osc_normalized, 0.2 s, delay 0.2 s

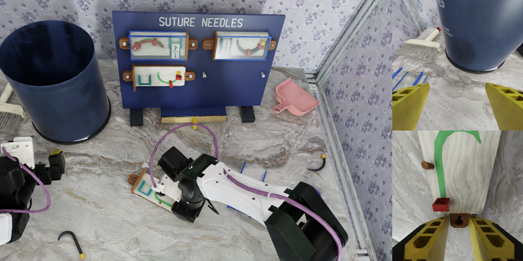R 246 -78 15, 1 0 -100, 88 -47 1, 31. L 377 329 61, 88 7 -48, 9 -100 1, 93. Camera -1 2 841, 51 -11 -85, -4 -99 11

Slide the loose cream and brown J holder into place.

[0.025, -0.042, 0.102, -0.011, 0.003, 0.044, 0.69, 0.000, 0.000, 0.000, 0.000, 0.000, 0.000, -1.00]
